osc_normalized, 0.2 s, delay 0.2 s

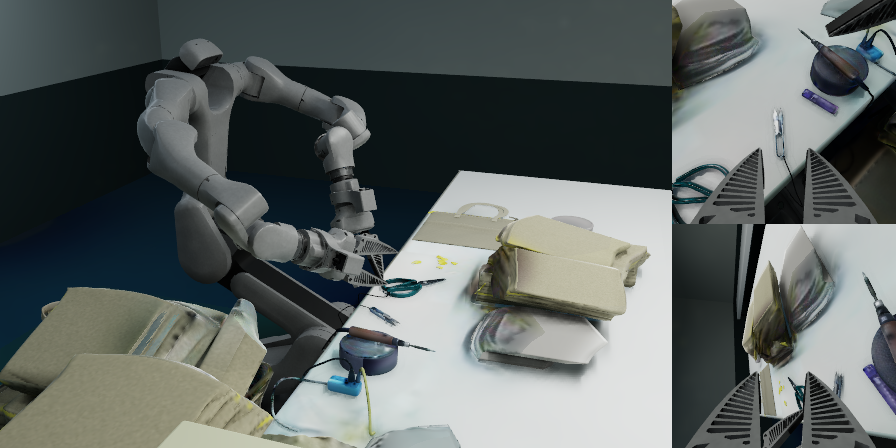R 602 -333 184, 51 76 -40, -19 -35 -92, 59. L 520 -193 83, 37 -32 -87, -64 -77 1, 57. Camera 998 -1730 808, -32 88 -34, 94 34 0

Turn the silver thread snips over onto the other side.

[0.000, 0.000, 0.000, 0.000, 0.000, 0.000, 0.00, -0.003, 0.002, -0.002, 0.000, 0.000, 0.000, 0.00]
